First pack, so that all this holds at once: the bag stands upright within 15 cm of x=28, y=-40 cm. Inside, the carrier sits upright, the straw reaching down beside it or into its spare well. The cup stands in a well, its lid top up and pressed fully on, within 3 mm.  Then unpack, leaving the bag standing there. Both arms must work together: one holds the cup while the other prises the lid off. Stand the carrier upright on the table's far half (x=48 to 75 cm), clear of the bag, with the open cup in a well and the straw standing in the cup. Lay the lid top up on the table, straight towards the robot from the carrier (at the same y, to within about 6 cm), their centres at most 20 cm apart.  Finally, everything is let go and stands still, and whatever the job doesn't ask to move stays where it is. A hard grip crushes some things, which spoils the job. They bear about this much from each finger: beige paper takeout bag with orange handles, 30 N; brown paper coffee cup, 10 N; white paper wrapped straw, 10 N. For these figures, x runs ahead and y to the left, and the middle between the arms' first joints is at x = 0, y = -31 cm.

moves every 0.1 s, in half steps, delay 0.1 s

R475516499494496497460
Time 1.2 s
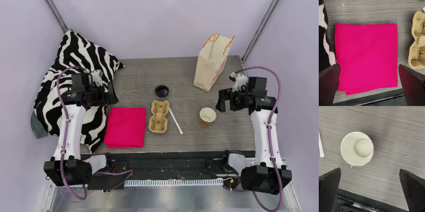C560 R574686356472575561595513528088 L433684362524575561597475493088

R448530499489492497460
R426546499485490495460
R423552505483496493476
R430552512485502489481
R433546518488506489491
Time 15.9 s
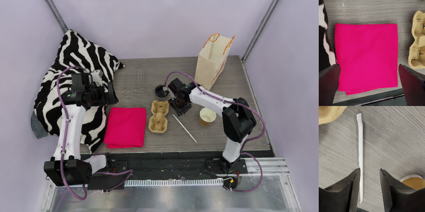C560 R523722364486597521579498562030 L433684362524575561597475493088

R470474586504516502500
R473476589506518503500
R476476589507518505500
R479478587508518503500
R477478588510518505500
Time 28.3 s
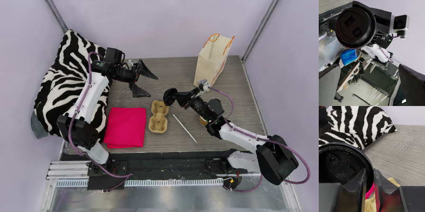C560 R514673367431484571561540569011 L490656362590543504538415537088

R493434466524492530490
R494436470521494527490
R496442471521494524490
R496448471520494522490
R496454474519494521490
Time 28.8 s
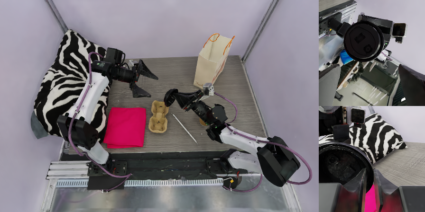C560 R514666361433467566554539574011 L490655361591542503538415537088

R496458477515494519490
R494462478513494518490
R494466478512494516490
R494468478512494516490
R494474481509494513490
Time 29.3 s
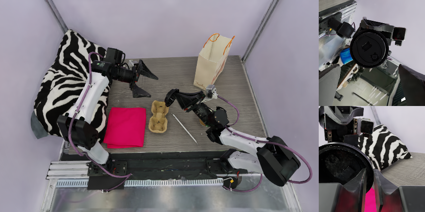C560 R514661359435458564551538577011 L490655361591542503538415537088

R494480487508496512490
R492484491505496509490
R492488491505496506490
R492492494504494504490
R489494494504494504490
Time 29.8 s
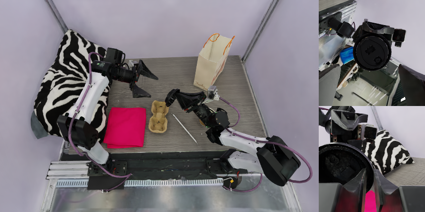C560 R515659357437454562550537578011 L490655361591542503538415537088

R490496495503494503490
R490500495
R494498497
R497496497
R497498497
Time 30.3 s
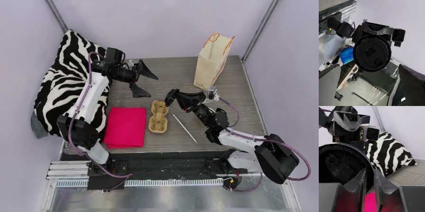C560 R514658357437452561548538579011 L490655361591542503538415537088

hold
hold
hold
hold
hold
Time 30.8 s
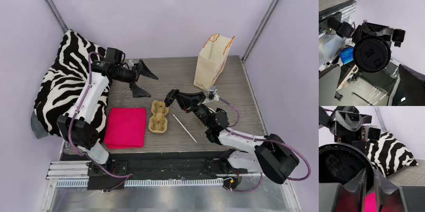C560 R514658357436452560547537580011 L490655361591542503538415537088

L522504488
L544506477
L564508466
L567506461
L551500476503494497500
L538500485504492496500
L530502489503492497500
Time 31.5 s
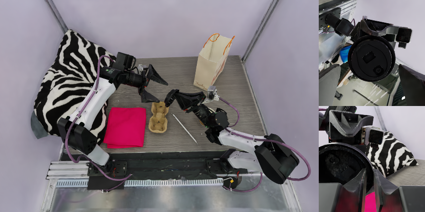C560 R514658357436452560547537580011 L501656354590543500540416537088

L529504487504494499500
L526502487
L522504488
L518504490
L515504489
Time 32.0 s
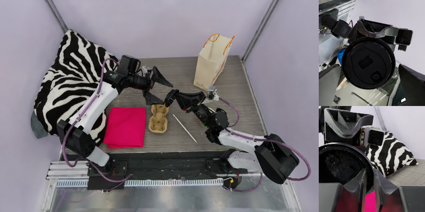C560 R514658357436453560547537580011 L506657352590543502539416538088

L516504488
L510502491
L509502492
L507502493
L505504493503498497494
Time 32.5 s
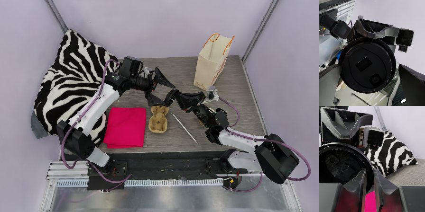C560 R513658357436453561548537580011 L508657351590543503539416538088

L503504494503498497494
L502504496503498497488
L502502496504500499488
L502502496504500499488
L502498496504500499488
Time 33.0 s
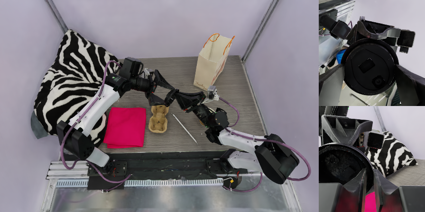C560 R514658357436453561548537580011 L508658350590543503539416539073

L502498496503500497488
L501498499503500497494
L503498500503502497494
L503498500501502499494
L503498500501502499504
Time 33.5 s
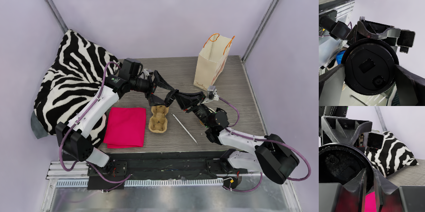C560 R513658357436453560547537580011 L508658350590543504538416538072

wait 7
R499502501500500500520
R499502501500500500520
R499502501500500500519
hold
L496504498
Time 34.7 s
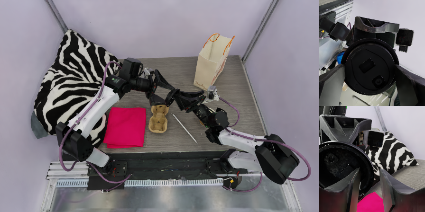C560 R514658357436452560547537580030 L509657350591541505537414535072

L496504498
L496504498
R519514483 L496504498
R537530464 L496504498
R549540453 L497504497
R565532479494506500510
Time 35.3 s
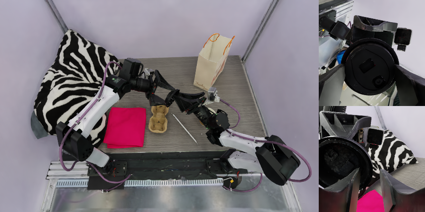C560 R515661354435453560547538580030 L509657350591542504538415537072

R571518516487512498510
R575520548481518493508 L498496504
R565534563470518487500 L498496504
R553538571464516484500 L498496504
R541532566465512483500
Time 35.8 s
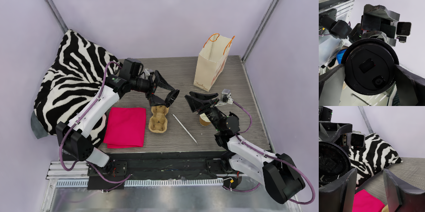C560 R530661359443456569556541572040 L508657349591542503538415537072

R539524570464514481500 L514516504512504508500
R537522574463516480500 L530530503525508515500
R529520562468514483500 L531534504526508517500
R530522570464518481500 L538546503534510523500
R533530575460520477500 L537554505538510527500
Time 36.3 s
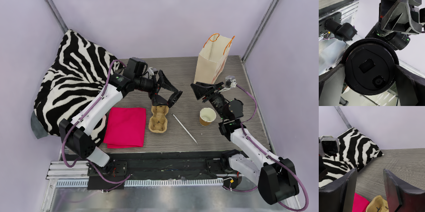C560 R537660372448473581567546558040 L512659349589545502543414529072

R531524564467518478500 L528544510534506523500
R538518568467522476500 L531550510538508525500
R542522570464526476500 L532556512541508528500
R539520559470524479500 L528544513536504524500
R546514563469526477500 L533548513538506525500
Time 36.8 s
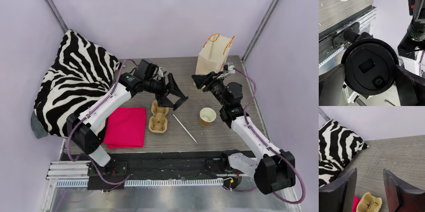C560 R540660385454493588576549544040 L519667349583555504555417508072

R552518564464528476500 L533554513543508526500
R558506577457532474500 L542558516549510531500
R563504578456536472500 L546564515552512534500
R569512567453536472500 L546564518555512534500
R575522556450536472500 L543564521556512535500
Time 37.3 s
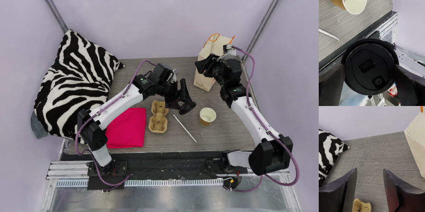C560 R545656400467514593585547523040 L528677348576565510565426484072

R581528545449538470500 L540562523558510534500
R583528538449538470500 L541558525558512534500
R582532525449538468500 L541558525558512534500
R583532517451540466500 L544554528559512533500
R583538508454540464500 L544554531561510531500
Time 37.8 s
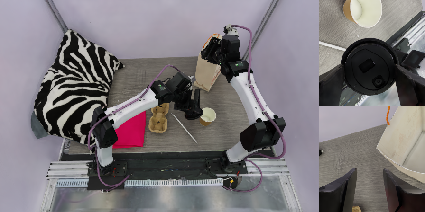C560 R554654412488538592592538496040 L537689347565574520573447457072

R582538501455542462500 L544552531559510530500
R577540493458538462500 L544542533558510526500
R569536487462536467500 L541532533555508523500
R560534480468530470500 L535522533549506518500
R545526475474522477500 L522506531538502512500
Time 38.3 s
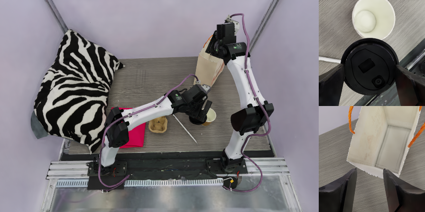C560 R565657418514555582594519471040 L545701348554578532574475437072

R538520476478520479500 L520502531534500507500
R532514479483518481500 L517498528531498507500
R531510483485518484500 L520500525529498506500
R529514484485516484500 L522504518527498506500
R529514484487516485500 L520506517525500507500
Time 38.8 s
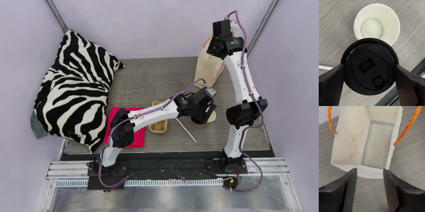C560 R568659417526560576592508462040 L548703350551576540572488431072

R529512484487516485500 L519504518525498507500
R526512484488516487500 L519502521524498505500
R523508484491514490500 L513498518521496502500
R521508481492512491500 L509494516517496501500
R519506483493510493500 L506490516516494499500
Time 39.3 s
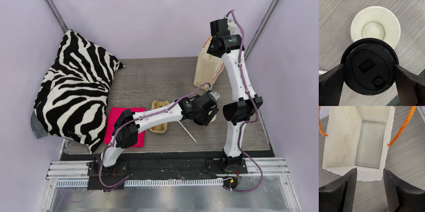C560 R570661417532562571590502457040 L550706350549576544570496428072

R516502485495508494500 L506490516513494499500
R515500487495506494500 L505490514511494498500
R512502489496506496500 L506490513511494498500
R509504492497504497500 L505492512510494499500
R504506496 L504496507507496499500
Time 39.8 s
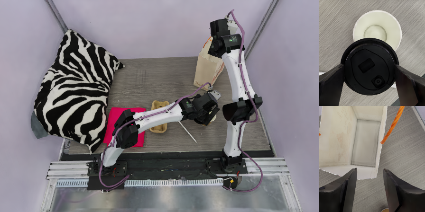C560 R572660416536562569589499455040 L550705352549574547570499429072

R501504499 L501498504
R501504499
R501504499
R500504500 L497502500
L497504500
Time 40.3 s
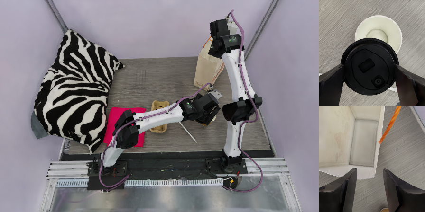C560 R572661415537563568589498454040 L551705352548572550571500430072

R500496500 L497504500
R500494500 L497504500
R500494500 L497504500
R500492500 L497504500
R500492500 L496504498
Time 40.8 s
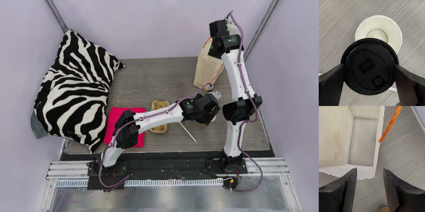C560 R573662415537564568589497454040 L551705352548572550571500430072

R512504508503508500500 L524502511
R523512514503516500500 L548502524
R523512514503516500500 L548500524
R518512514503514500500 L525506513
R515512514501510499500 L492508497495500507500
R512514513499508499500 L488496495497500506500
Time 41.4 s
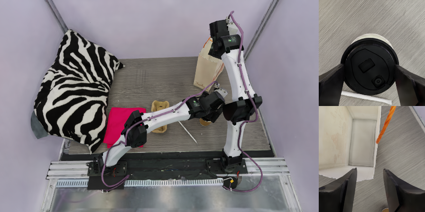C560 R573662415539563567587498450040 L559706356549571550571500430072

R512514513499506499500 L493492498
R509514513 L494490500
R510512508 L497490500
R507504505 L499494499
R503496500
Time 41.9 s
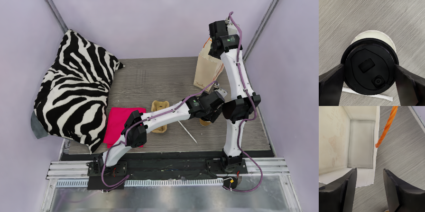C560 R575665417541563565586497448040 L558705355548572550571501430072

R501494499
R500496497
hold
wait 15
L511500506499514499500
L521500511499528499500
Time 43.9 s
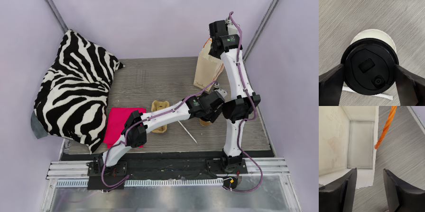C560 R575664417542563565585497448040 L558705355548573549571501430072

L522502510500528500500
L518514511501526501500
L514524506500522503500
L514528504500522503500
L515528502499520501500
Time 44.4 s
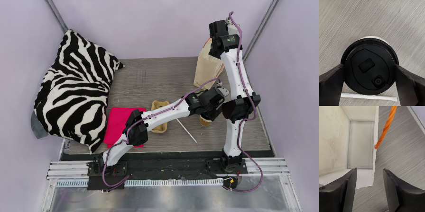C560 R575664417542563565585497448040 L560705357554572542562500421072

L511524506500516500500
L508522506500510500500
L507522505501508499500
L504524502
L500526500
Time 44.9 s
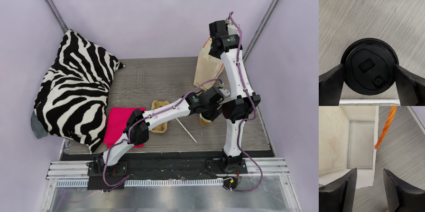C560 R575664417542563565585497448040 L562707357558572538556499417072

L496524498
L496520498
L494518500
L494516500
L494512500
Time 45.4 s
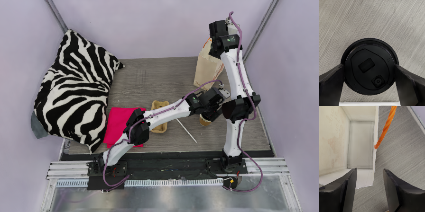C560 R575664417542563565585497448040 L563709357558572538555499417072

L497502500
hold
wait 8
R514516506500508500500 L497502500
R524528511500514500500 L497508500
R526530511500514500500 L497508500
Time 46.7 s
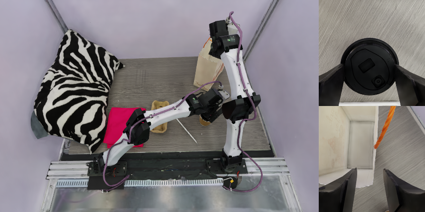C560 R575665417542563565585497447040 L562711357557573537555500416072

R525532515503512500500 L501498501
R520528517507510499500 L499498499
R515526516508508500500 L497502497
R512514516511508501500 L497504497
R512502519514508501500 L497504497
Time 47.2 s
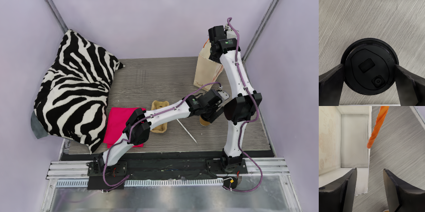C560 R577673416544566560583494445040 L562712358558572538555500416072

R510502518513506499500 L496508498
R512506516510506499500 L496514496
R512506513510506499500 L494518497
R512504513507506499500 L494520497
R512502513507506499494 L494522497
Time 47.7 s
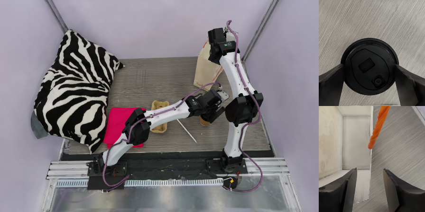C560 R577675417544565562583496444040 L562713358559571538555499416072

R512496513507506499494 L494526497
R512498513507506499488 L493524495497500506500
R512498511507506499488 L494520497497500506500
R512498511507506499488 L493518495497500506500
R511500509504506499488 L493518495497500506500
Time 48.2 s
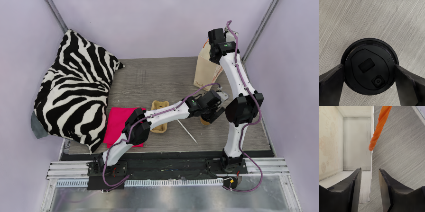C560 R577675417545564562583497444025 L563714358560571538555499416072

R508498506504504499488 L493518495497500506500
R504498504501502499489 L493518495497500506500
R500500503501500499492 L493518495497500506500
R500502500500500500494 L493516495497500506500
R500502500500500500495 L493516495497500506500
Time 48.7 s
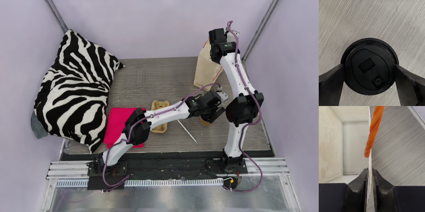C560 R579675418547562563581498442005 L563714358560571538555499416072

L493516495497500506500
R497502500 L493516495497500506500
R497504500 L493516495497500506500
R497502500499498501504 L493516495497500506500
L493516495497500506500
L493514495497500506500
L493514495497500506500
L493514495497500506500
L493514495497500506500
L494514497
L496512498
L496512498
L497510497
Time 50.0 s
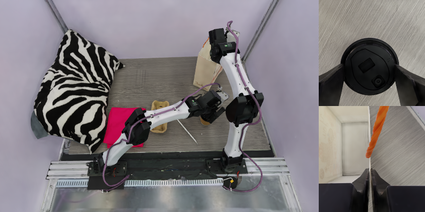C560 R579675418547562563581498441002 L563714358559571538555499416072

L497510497
L497510497
L497510497
L497510497
L497510497
L496510498
L496510498
L496510498
L497510497
L497508497
L496508498
L497496500
L499484499
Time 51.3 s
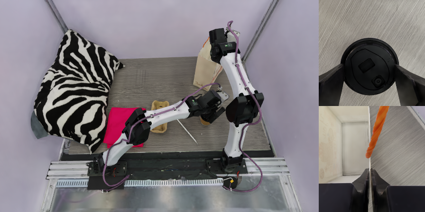C560 R579675419547562563581498442002 L563714358559571538555499416072

L497456500
L493428501
L473396509501498499500
L459366518505496493500
L446344533511494485500
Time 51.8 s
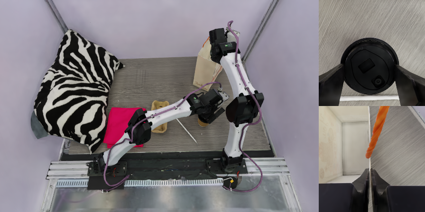C560 R579675419546563563581499442002 L558714356551579533555500416072

L466344536514494477500
L491346535520496468500
L517348531525498462500
L533354527528500459500
L540356523528502459500
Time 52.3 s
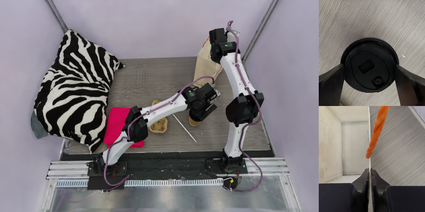C560 R579675418546563563581499442002 L547712358541586530558500419072

L543354526528502456500
L543354526526502457500
L514344533525500459500
L485358540522496464500
L457382545516494472500
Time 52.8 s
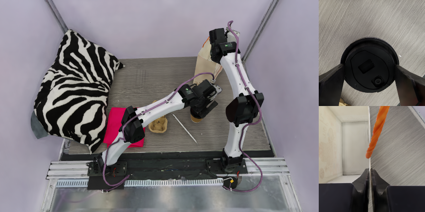C560 R579675418546563563581499442002 L547701358549581534557500418072

L451422544512494481500
L444456548508492488500
L444480545505494490500
L453488537503496492500
L448480538506496489500
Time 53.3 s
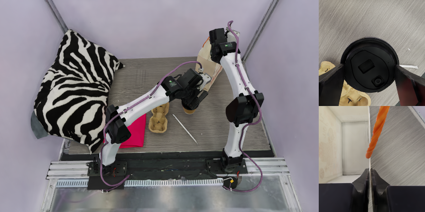C560 R579675418546563563581499442002 L534689364550577539561501421072

L444470542508496485500
L450472540508498485500
L447474543509496483500
L447482545511496485500
L453492540509498486500
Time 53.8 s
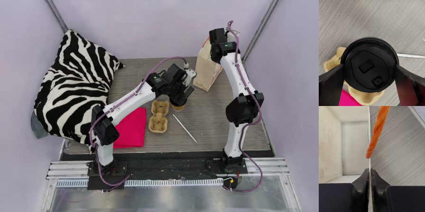C560 R579675418546563563581498442002 L518687368549577541564500424072

L450494543508498488500
L454492544509498486500
L457496542509498486500
L476494533511500488500
L486492532511502488500
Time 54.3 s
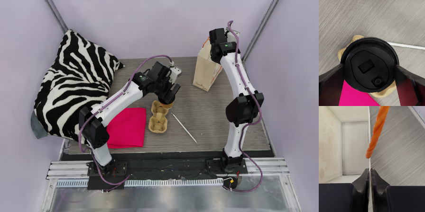C560 R579675418546563563581498442002 L504689373547577543568499427072

L493494531511502488500
L490498531509502489500
L489498529509500489500
L491494529509500489500
L497492527509500489500
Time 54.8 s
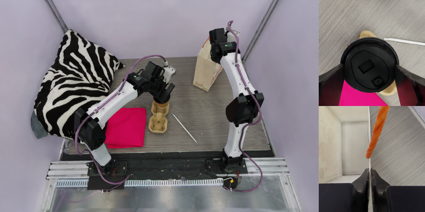C560 R579675418546563563581498442002 L498690375547577543568499427072

L500492527509500489500
L500494527509500489500
L499496525509500489500
L502494526509500489500
L507492523509500489500
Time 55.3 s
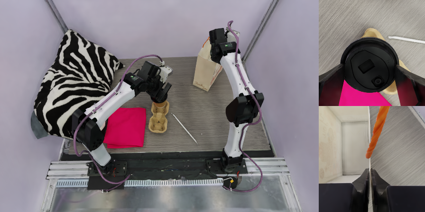C560 R579675418546563563581498442002 L495691376547577544569499428072

L512490522509502489500
L516490521509502489500
L515492519509502489500
L513490520509500489500
L513490520508500490500
